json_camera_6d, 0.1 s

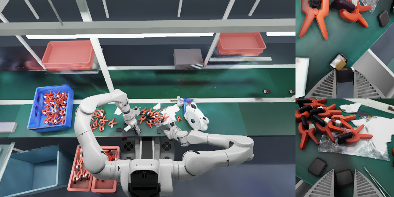R 166 262 1392, -20 3 98, 90 -38 19, 41. L -90 277 1373, 27 76 59, 70 27 -66, 36. Camera 1367, -1 -49 -87
{"right": {"position": [0.166, 0.262, 1.392], "rotation": [-0.380, -0.924, -0.048, 0.904, -0.382, 0.193], "gripper": 0.041}, "left": {"position": [-0.090, 0.277, 1.373], "rotation": [0.658, -0.594, 0.463, 0.704, 0.266, -0.658], "gripper": 0.036}}

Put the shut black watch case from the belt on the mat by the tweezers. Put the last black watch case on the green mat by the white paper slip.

{"right": {"position": [0.166, 0.263, 1.394], "rotation": [-0.379, -0.924, -0.050, 0.904, -0.381, 0.195], "gripper": 0.038}, "left": {"position": [-0.087, 0.277, 1.374], "rotation": [0.661, -0.594, 0.458, 0.700, 0.269, -0.662], "gripper": 0.034}}
